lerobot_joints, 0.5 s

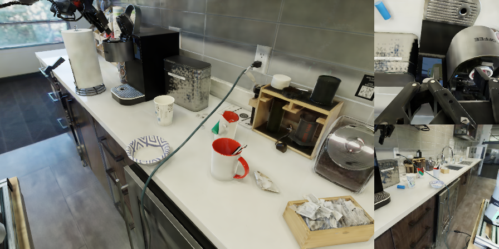R joints 10 5 32 -101 -26 133 41, 575 414 356, 53 11 -84, -20 98 0, 53. Camera 239 -579 513, 53 66 -53, 79 -62 2
{"j1.pos": 9.6, "j2.pos": 4.7, "j3.pos": 31.6, "j4.pos": -101.0, "j5.pos": -26.0, "j6.pos": 133.0, "j7.pos": 41.1, "grip.pos": 60}

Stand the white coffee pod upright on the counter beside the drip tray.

{"j1.pos": 16.3, "j2.pos": 18.2, "j3.pos": 31.6, "j4.pos": -84.3, "j5.pos": -34.4, "j6.pos": 125.2, "j7.pos": 46.4, "grip.pos": 61}
